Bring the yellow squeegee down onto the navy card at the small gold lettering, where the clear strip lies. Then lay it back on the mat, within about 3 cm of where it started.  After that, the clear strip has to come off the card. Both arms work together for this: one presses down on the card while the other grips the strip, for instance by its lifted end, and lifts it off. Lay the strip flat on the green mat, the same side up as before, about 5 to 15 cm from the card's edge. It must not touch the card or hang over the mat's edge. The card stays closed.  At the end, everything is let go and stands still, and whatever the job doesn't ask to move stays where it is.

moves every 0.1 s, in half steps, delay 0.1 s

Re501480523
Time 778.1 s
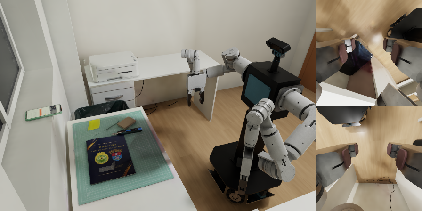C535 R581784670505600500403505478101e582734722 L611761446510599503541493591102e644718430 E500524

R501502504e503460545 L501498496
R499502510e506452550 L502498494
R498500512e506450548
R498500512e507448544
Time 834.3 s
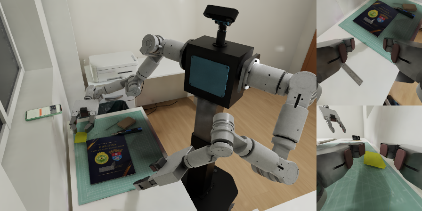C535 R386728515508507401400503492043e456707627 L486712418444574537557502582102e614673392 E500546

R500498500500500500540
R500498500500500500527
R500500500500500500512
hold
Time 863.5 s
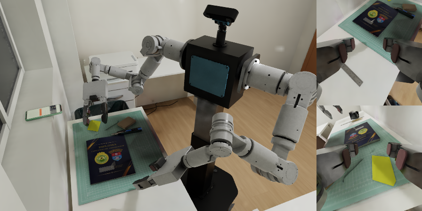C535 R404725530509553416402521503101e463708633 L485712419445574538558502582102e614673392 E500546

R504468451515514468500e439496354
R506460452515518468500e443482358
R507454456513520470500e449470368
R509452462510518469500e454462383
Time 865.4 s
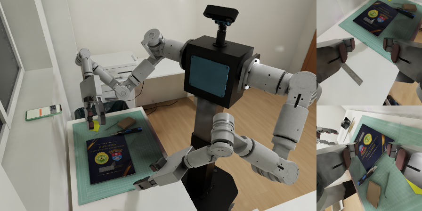C535 R413713507520570431431560541101e442698577 L486712418444574537557502582102e614673392 E500546

R531514451524506497500e496482471
R534516448526506499500e498482467
R536518447528508502500e496478466
R536518447528510505500e498476462
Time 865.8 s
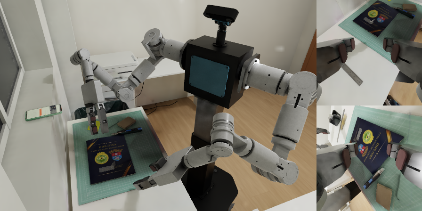C535 R419717497518581445435552555101e441694571 L486712418444574538557502582102e614673392 E500546

R539520447528510507500e500474460
R540518446526512509500e501472459
R539518447525514513500e504470456
R536520450522516518500e506470455
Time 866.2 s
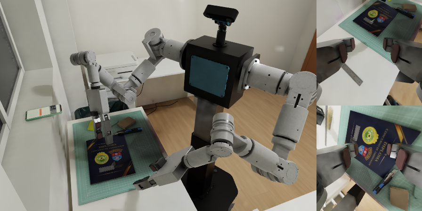C535 R427721485509592461440536571101e441689563 L486712418444574538557502582102e614673392 E500546

R534518451520518522500e508470455
R533516452517518522500e509466452
R530516455514516525500e513466454
R525514459510516526500e514468456
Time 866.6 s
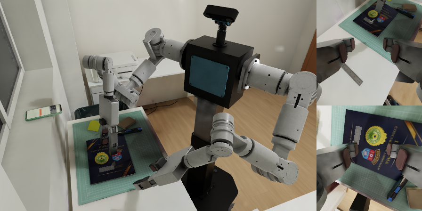C535 R434725475490596474448517584101e442682553 L486712418444574538557502582102e614673392 E500546

R524510460505516527500e514468458
R521508463503514527500e517470459
R516506464498514525500e518472463
R515506468497512527500e518472466
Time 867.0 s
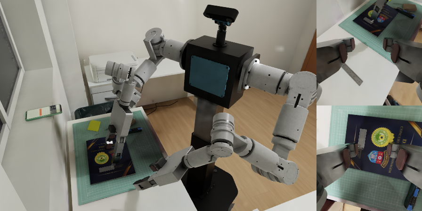C535 R439728467471594480456506590101e445677545 L486712418444574537557502582102e614673392 E500546

R513502470496510525500e519474467
R510502472496508522500e519478470
R509500476495508518500e516480475
R507498481493506517500e513484481
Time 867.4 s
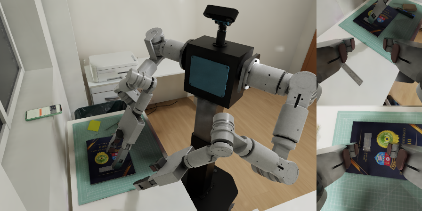C535 R442729460452586480465502594101e449671538 L486712418444574537557502582102e614673392 E500546

R504498483493504514500e509488486
R504500489497502508500e508492491
R502498493e504496496
Re501498499
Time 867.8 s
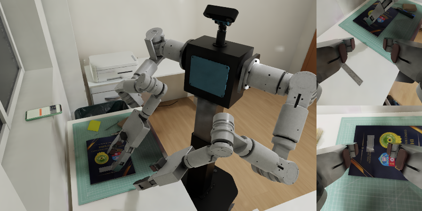C535 R442729457445581479467502595101e451669535 L486712418444574537557502582102e614673392 E500546

hold
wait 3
L467524526e479508516
L397574591501500499500e436522554
L359604648e405528583
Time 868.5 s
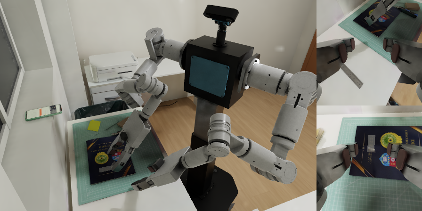C535 R443729456445580479467502594101e452668534 L480717422444574536556502583102e611674395 E500546

L392582632500504500500e426520573
L459536562e469510535
L495508515
hold
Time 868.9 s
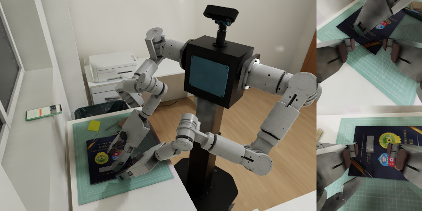C535 R442729458444580479468502595101e452668535 L461730444445574539559501581102e597678407 E500546

hold
hold
R500504494499502501461 L501504504499500501464
R501510489497502503461 L504508510499498501464
R500508492e493480495 L505506509
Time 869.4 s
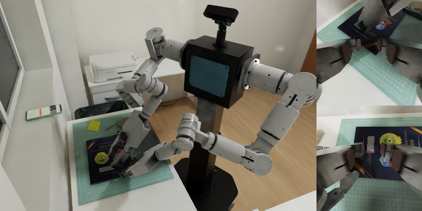C535 R442729456443580479469503595061e452668535 L461730444444574538558502581066e598678407 E500546

R500506497e486474496 L505508509500500500460
R497504497 L502508509500500500460
R499506499 L504510507e506496492
R500506500 L504508507e506496489
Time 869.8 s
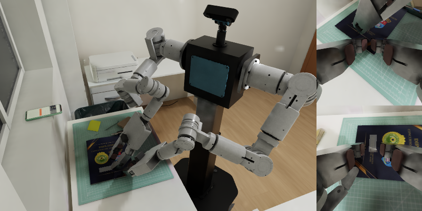C535 R443730455443579478468503595061e451666534 L462732446444574538558502582026e599681407 E500546

R500506500 L505508506
R500506500e496490498 L504506507
R500506500e493488498 L503504506
L501504504
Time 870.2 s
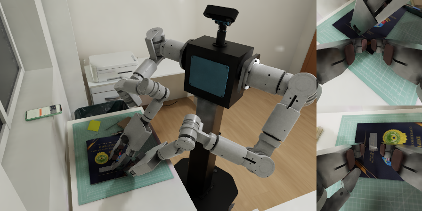C535 R443732455444580478468503595061e451666534 L463733447444574537558502582026e601681407 E500546

R499502499 L501504504
L501502504
R500502500 L501502501
R500504500 L500504500
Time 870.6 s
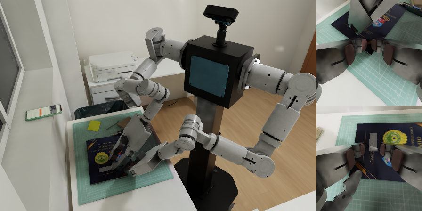C535 R443732455443579478468503595062e450665534 L463734448444574537558502582026e601681407 E500546

L500506500
R500502500 L500506500
R500504500 L500504500
R499504501 L500504500
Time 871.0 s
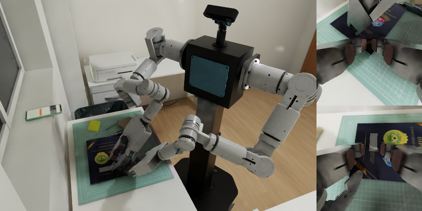C535 R443733454443579478468503595063e450665534 L463735448444574538558502582027e601682407 E500546

R500504500 L500504500
R500502500 L501506499
R501502501 L500506500
R500504500 L500506500
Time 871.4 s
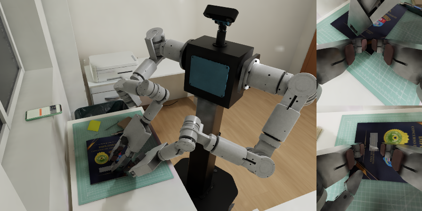C535 R443734454443579478468503595063e450666534 L463735448443573538557502582026e602682407 E500546

R500504500 L503506500
L503506500
L502504499
L502504499
